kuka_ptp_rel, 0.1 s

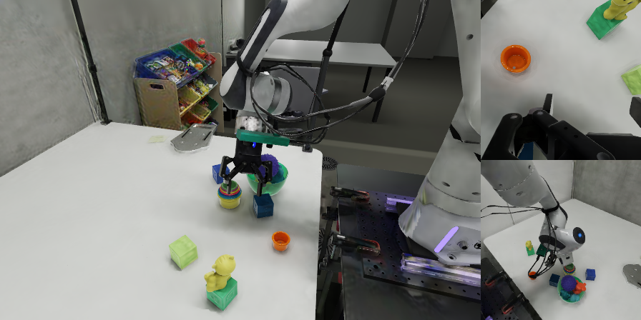R joints -22 27 8 -131 43 137 9, 467 -21 141, -4 55 -83, 87 42 24, 87. Camera 326 550 640, 21 -81 -54, -97 -26 0

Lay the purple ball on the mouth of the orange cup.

PTP_REL {A1 0.69, A2 -0.84, A3 -1.38, A4 -0.68, A5 -1.74, A6 1.56, A7 2.06}
GRIP(87.5)
